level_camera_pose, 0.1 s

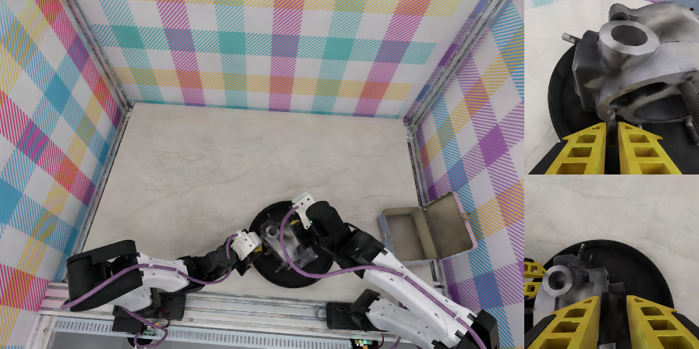R 115 826 307, -37 73 57, 82 -4 57, 21. L -4 932 271, 70 46 55, 62 0 -79, 8. Camera 1000, 1 88 48, 100 -1 0
R529707327463573557582496557021 L499733318570546555562500421008

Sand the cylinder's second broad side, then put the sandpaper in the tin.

R528705326462568562583495555016 L499733318570546555562500421003
